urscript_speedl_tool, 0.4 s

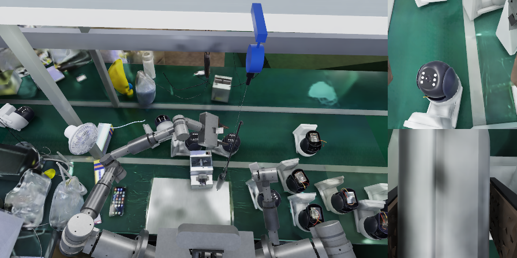R 371 1237 483, 33 90 28, 28 19 -94, 41. L 162 1004 621, 75 65 15, -7 29 -95, 78. Camera 1376, 0 83 55, 100 -1 0

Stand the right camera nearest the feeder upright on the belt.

speedl(in_tool([0.057, -0.195, 0.038, 0.02, 0.00, -0.07]), a=5) # right
rq_move(255) # right
speedl(in_tool([0.000, 0.000, 0.000, 0.00, 0.00, 0.00]), a=5) # left
rq_move(0) # left
